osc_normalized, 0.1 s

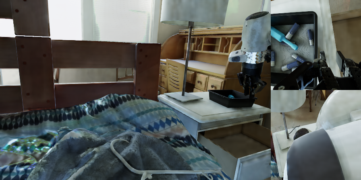R 419 -274 153, -2 -36 -93, -83 53 -19, 26. Camera 280 671 359, 63 -73 -25, -75 -66 4

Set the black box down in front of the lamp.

[0.003, -0.001, -0.001, 0.000, 0.000, 0.000, 0.43]
